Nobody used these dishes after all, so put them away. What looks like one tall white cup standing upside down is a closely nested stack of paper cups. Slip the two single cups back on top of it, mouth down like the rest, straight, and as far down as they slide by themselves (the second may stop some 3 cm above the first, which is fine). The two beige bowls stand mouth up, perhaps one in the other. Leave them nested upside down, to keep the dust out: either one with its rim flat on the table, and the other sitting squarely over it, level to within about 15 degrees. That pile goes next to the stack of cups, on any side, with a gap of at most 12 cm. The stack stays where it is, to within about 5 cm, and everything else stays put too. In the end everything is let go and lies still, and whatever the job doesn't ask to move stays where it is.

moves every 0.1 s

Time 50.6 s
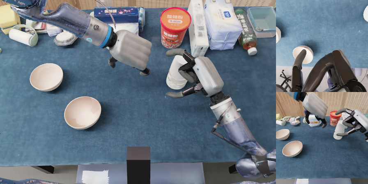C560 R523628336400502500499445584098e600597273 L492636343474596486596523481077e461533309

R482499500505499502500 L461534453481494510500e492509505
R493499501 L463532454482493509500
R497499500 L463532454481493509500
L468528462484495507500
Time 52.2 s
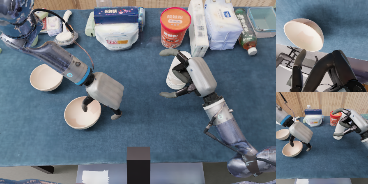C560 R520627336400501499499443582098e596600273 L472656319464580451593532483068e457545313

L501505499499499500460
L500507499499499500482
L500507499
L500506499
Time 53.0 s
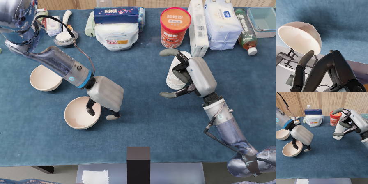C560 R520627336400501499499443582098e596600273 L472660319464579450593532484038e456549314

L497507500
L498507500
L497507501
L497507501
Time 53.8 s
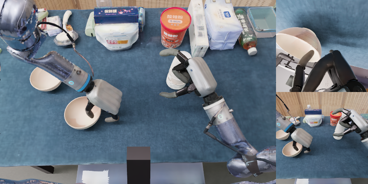C560 R520627336400501499499442582098e596600273 L470665319464579450593532484038e454553314

hold
hold
hold
L500501500500500500461
L500501500500500500461
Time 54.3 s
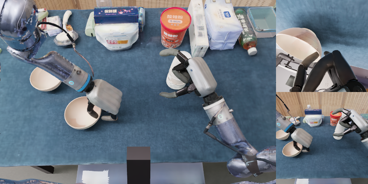C560 R520627336400501499499442582098e596600273 L470665319464579450593532484007e454554314

L500500500500500500491
hold
hold
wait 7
L500493500
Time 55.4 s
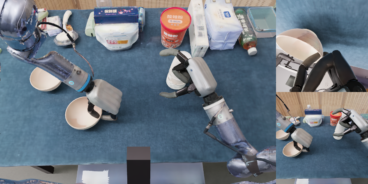C560 R520627336400501499499442582098e596600273 L470665319464579450593532484003e454553314

L500485500
L503474499498498498500
L505468498495495496500
L512468497489489492500
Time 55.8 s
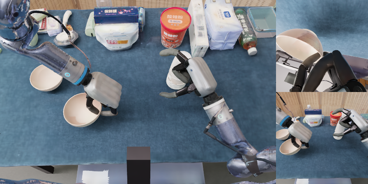C560 R520627336400501499499442582098e596600273 L472654318471577443596527488003e453547314

L517472495485485488500
L520476495484484485500
L522477496483483484500
L522477496483482484500
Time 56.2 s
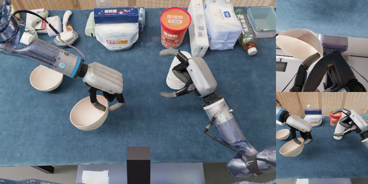C560 R520627336400501499499442582098e596600273 L481644316502563422599506508003e444551314

L521478495483482484500
L520479497482482484500
L520481500482482484500
L518483506483482485500
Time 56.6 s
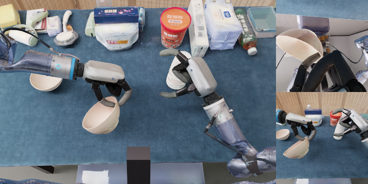C560 R520627336400501499499442582098e596600273 L489635316536537414593491535003e436558313

L516485509482482485500
L514487515482482484500
L513490518483482484500
L512493525483482485500
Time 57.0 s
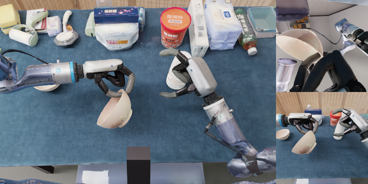C560 R520627336400501499499442582098e596600273 L494630323563503422577484561003e431568311

L510494528482482485500
L509496532484482485500
L508497533483482485500
L508498534483482485500
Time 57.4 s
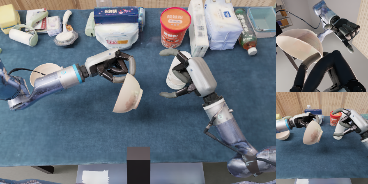C560 R520627336400501499499442582098e596600273 L498627336577470444555489582003e429579306

L508498533483482486500
L507498527486485488500
L506498522488487489500
L504499515491491493500
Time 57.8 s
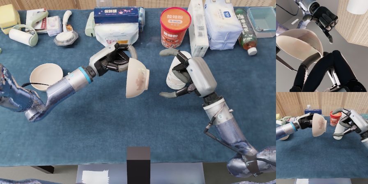C560 R520627336400501499499442582098e596600273 L500626347580449468536498593003e430585304

L503500509494495496500
L501499504497498498500
hold
hold
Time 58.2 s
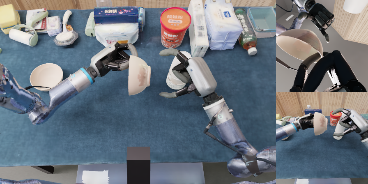C560 R520627336400501499499442582098e596600273 L501626348579446472533500594003e431585304

hold
hold
R494500499500501501500
R488500498
R479499498499502502500
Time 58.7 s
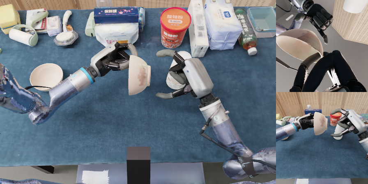C560 R516627336400500501501442582098e594602273 L501626348579446472533500594003e431585304

R472499498499503503500
R471499498499501503500
R476500500
R484500502
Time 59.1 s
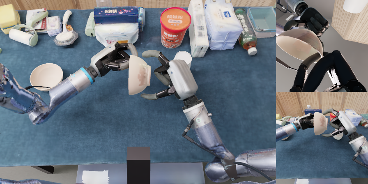C560 R506627335400498502503443582098e588606273 L501626348579446472533500594003e431585304

R487500501
R494500501
hold
hold
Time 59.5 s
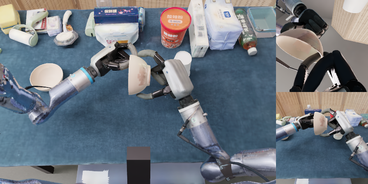C560 R504627335400497503504443582098e586607273 L501626348579446472533500594003e431585304

hold
R499501500500500500475
R499500500500500500475
R500500500500500500483
